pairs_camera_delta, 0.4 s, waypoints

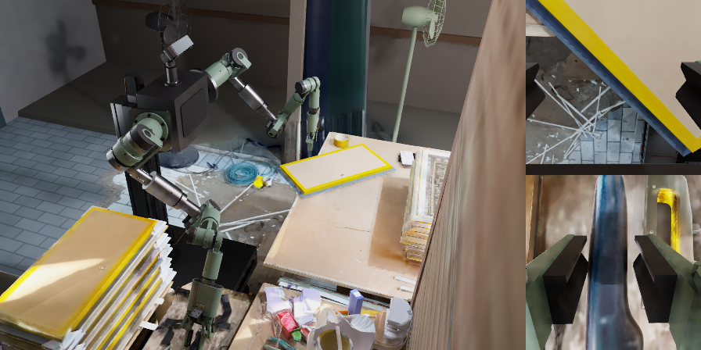R -214 524 1431, -23 97 1, -92 -22 32, 29. L 243 -145 2282, 2 83 56, -31 54 -78, 75. Camera 1272, 0 -83 -56

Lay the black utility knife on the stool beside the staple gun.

R: position x=+1 y=+37 z=-10 rotation rx=-0.1 ry=+0.0 rz=+0.0 grip=-22 | L: position x=+0 y=+0 z=+0
